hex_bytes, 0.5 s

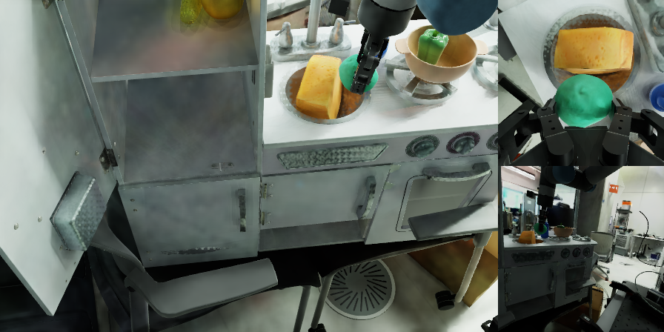R 186 563 645, -9 99 7, 30 -4 95, 55. Camera 725, 0 78 62, 100 0 0

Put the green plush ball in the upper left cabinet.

8017E47FF7F3813813D2A
